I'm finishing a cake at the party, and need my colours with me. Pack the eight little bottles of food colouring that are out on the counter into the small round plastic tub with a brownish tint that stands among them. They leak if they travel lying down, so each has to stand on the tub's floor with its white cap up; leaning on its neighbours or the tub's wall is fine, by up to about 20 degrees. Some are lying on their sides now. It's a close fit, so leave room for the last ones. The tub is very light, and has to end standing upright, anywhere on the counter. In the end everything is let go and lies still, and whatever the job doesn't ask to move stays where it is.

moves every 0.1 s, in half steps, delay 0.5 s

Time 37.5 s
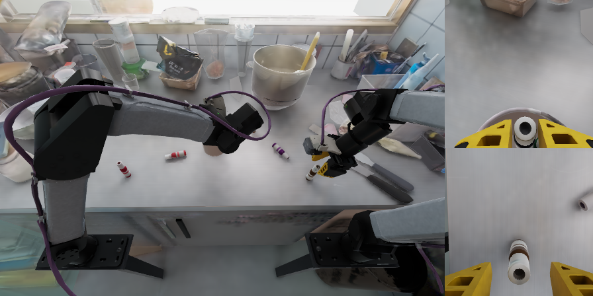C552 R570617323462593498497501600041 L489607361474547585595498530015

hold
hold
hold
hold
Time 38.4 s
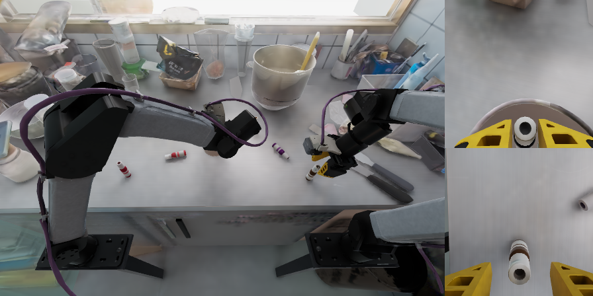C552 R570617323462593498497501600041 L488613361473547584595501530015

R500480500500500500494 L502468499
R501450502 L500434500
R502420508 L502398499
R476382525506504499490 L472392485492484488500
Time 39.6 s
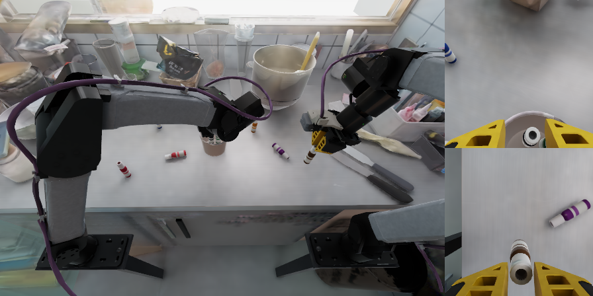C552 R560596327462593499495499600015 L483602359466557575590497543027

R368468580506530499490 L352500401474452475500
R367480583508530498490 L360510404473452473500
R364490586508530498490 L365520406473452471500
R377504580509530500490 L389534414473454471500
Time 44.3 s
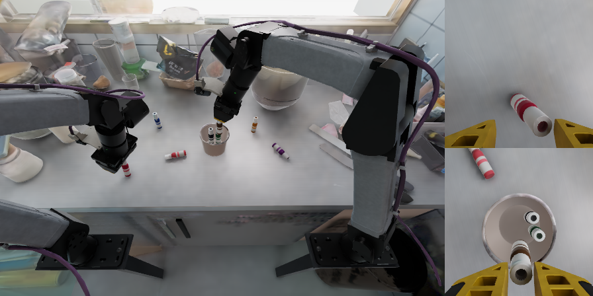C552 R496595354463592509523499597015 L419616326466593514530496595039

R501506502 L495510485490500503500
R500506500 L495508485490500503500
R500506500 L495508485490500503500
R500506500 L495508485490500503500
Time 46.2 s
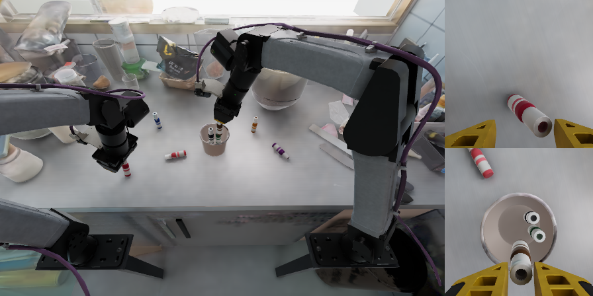C552 R496598354463593509523500597015 L419616327467593515530495595039

R501542524 L495508485490500503500
R500536518 L495508485490500503500
R501522511 L495508485490500503500
R501514506 L495508485490500503500
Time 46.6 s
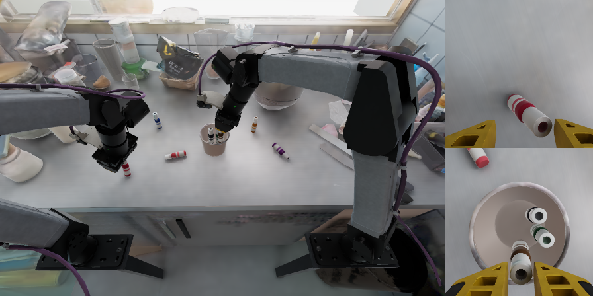C552 R497607354464593508523500597015 L419616327467593515530495595039

R502510504 L495508485490500503500
R502506504 L495508485490500503500
R503504505 L494508483490500503500
R503502505 L495508485490500503500
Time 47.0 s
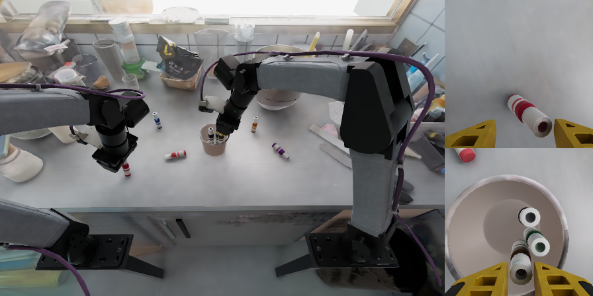C552 R497613356463593510523499597015 L419616327467593515530495595039

R502502504 L495508485490500503500
R502502504 L495508485490500503500
L494508483490500503500
L494508483490500503500
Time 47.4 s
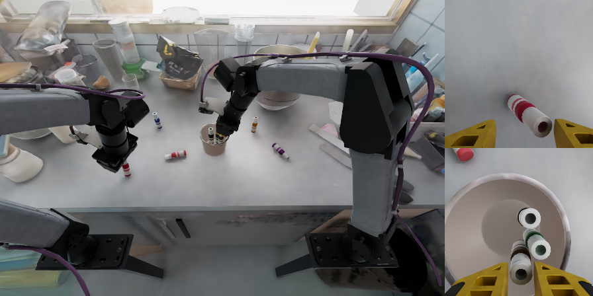C552 R497614356463592510523499597015 L419616327467593515530495595039

R496502497 L495508485490500503500
R496502497 L494508483490500503500
R496502497 L495508485490500503500
L495508485490500503500
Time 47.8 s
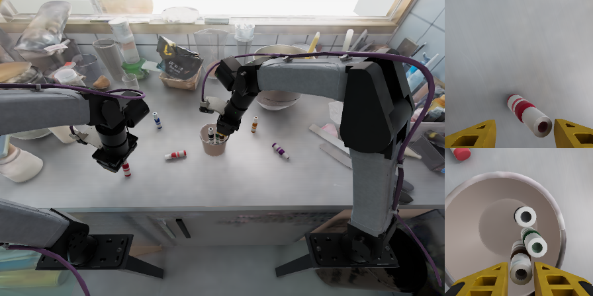C552 R497614357463592511523498597015 L419616327467593515530495595039

L495508485490500503500
L494508483490500503500
L494508483490500503500
L494508483490500503495
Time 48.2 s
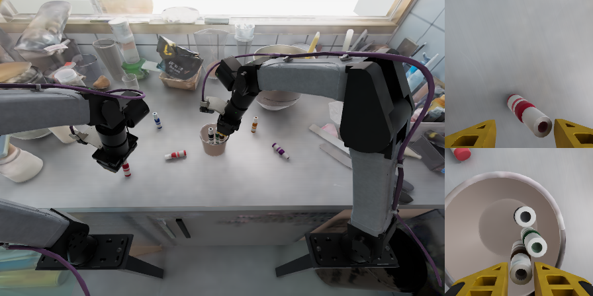C552 R497614357463592510523499597015 L419616327467593515530495595039

L494506483490500503495
L493506481490500503490
L492504479488500503492
L494504478488500503489
L493504477487500504493
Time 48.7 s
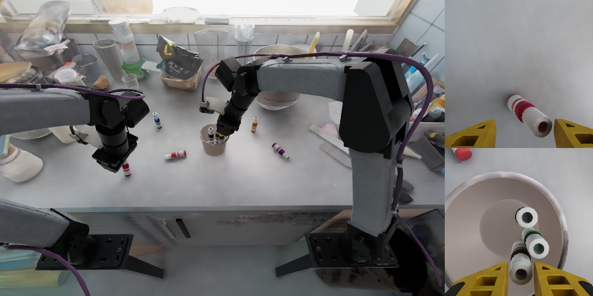C552 R497614357462592509522499597015 L419616327467593515530495595038

L493504477487500504500
L492504475486500503500
L492504475486500503500
L493504477487500504500
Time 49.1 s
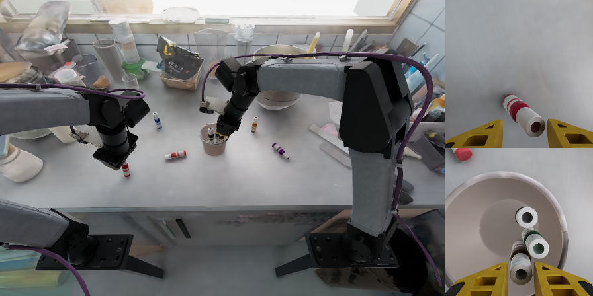C552 R497614357462592509522499597015 L419616328467593516530494595027

L493504477488500503500
L493504477488500503500
L493504477488500503500
L493504477488500503500
L493504472488500503500
L494504470488500503500
L492504466488500503500
L492504461488502503500
L490502461488500503500
L490502461488500503500
L491502462487500502500
L492502466487500502500
L492502466487500502500
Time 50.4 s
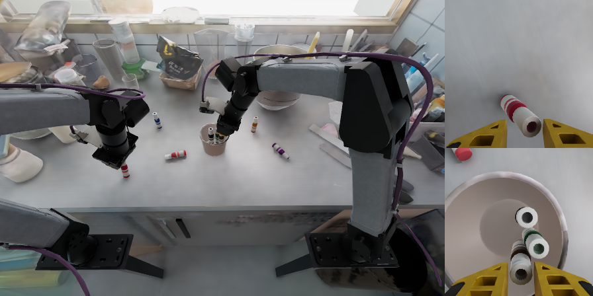C552 R497614357462592509522499597015 L419616328466593516530494595022

L494502470487500502500
L496502469487500502500
L496502469489500501500
L496502469489500501500
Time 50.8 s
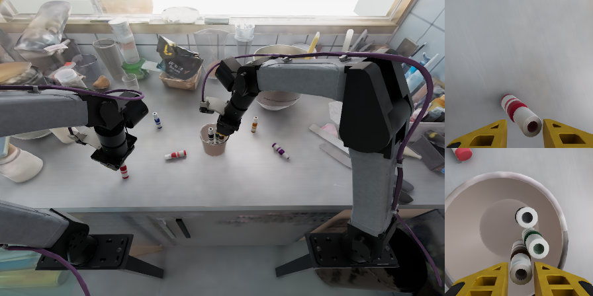C552 R497614357462592509522499597015 L419616327466593516530495595022

L494502470489500501500
L494500465489500501500
L492498461489500501500
L492496457489500501500
L490494456490500503500
L491492458492500502500
L491490460492500502500
L493488463494500501500
L495486467
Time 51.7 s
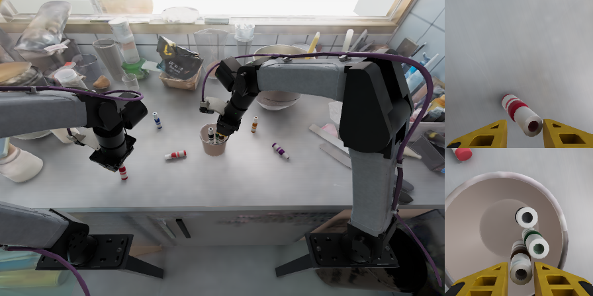C552 R497614357462592509522499597015 L418616325466593515530496595022

L497482470
L498478474
L502466481
L503456488507500496500
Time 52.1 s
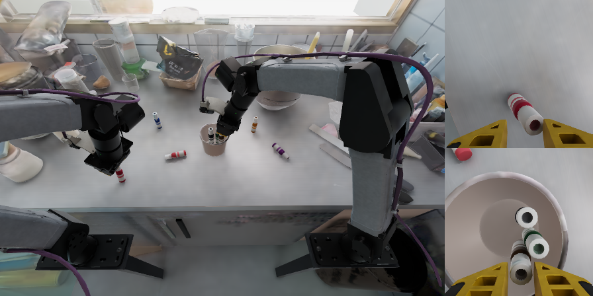C552 R497614357462592509522499597015 L417616321465593512530499595022

L505446496507498496534
L506436504509498496534
L508444512513498496519
L507456510513498496500
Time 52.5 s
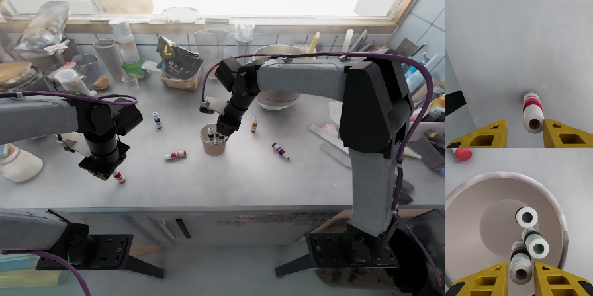C552 R497614357462592509522499597015 L415615317464593508531504595022

L505468506512498497500
L507470510512498497500
L509472514513498496500
L510472515515498495500
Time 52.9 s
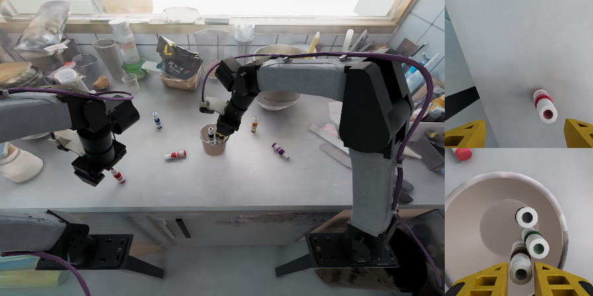C552 R497614357462592509522499597015 L415611315464593506531506595055

L509476514513498496500
L504484509510500497500
L500494504
hold
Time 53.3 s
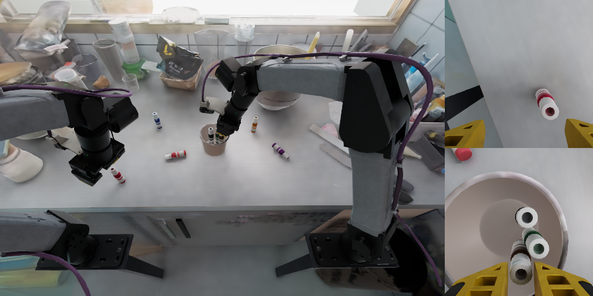C552 R497614357462592509522499597015 L415609314463593505531507595056

hold
hold
R500500500499500498514 L505502511
R500500500499500498508 L512506521
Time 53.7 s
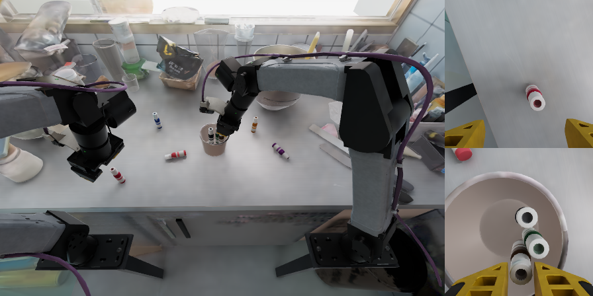C552 R497614357462592509522499597015 L416606316466593510530501595056

R502500499499500498505 L514506524
R505506497 L514508524
R506494495 L505524520
R506478495 L498536519
R505442496 L494548519
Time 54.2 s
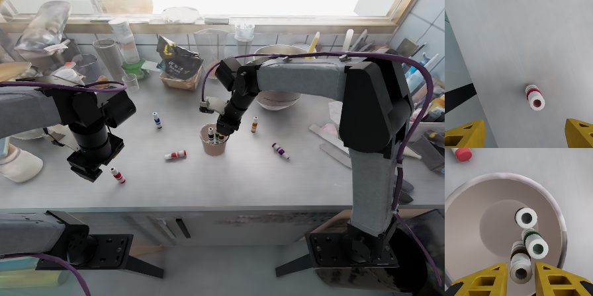C552 R497614357462592510522499597021 L416606316466593511531500595056

R505412496 L491560513
R526418503496522497500 L488560512
R547438506494542496500 L489554514
R583466515488560495511 L492544515
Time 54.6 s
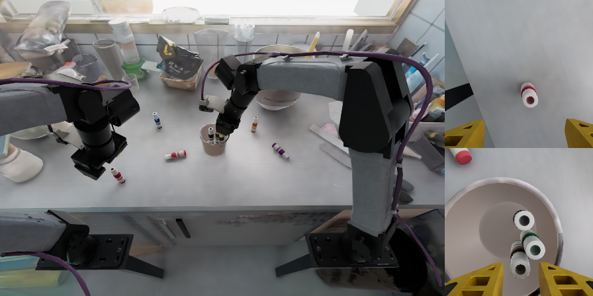C552 R497613358462592510522499597023 L418606318466593511531500595056

R607460532494570496511 L493536512
R626456548499574498514 L494530510
R634462551502576499508 L495526507
R626484550502574499505 L494524505
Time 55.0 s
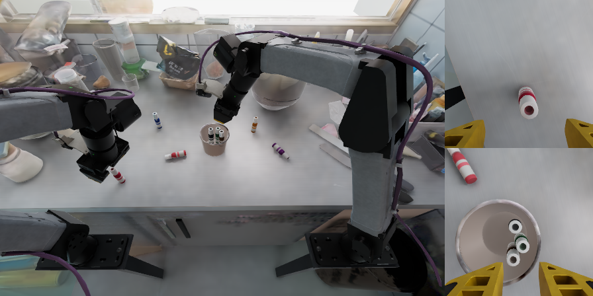C552 R495601359460591513525498597023 L417612318466593511530500595056

R618506547502574499500 L493522504
R594522543506568499500 L492522502
R575528539510564502500 L492522502
R547514533514550502500 L494516501
